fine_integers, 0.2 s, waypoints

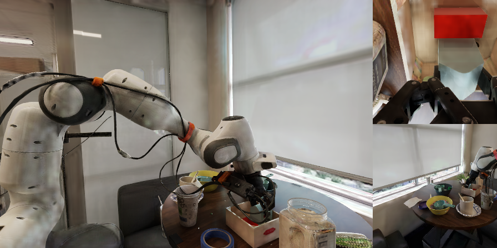R 659 -118 61, 34 -1 -94, 1 100 0, 51. Camera 169 -554 402, 44 90 -6, 90 -44 -2
65866,-11766,6065,161,27975,-91,5103

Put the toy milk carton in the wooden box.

65303,-11639,5774,139,27936,-84,1096
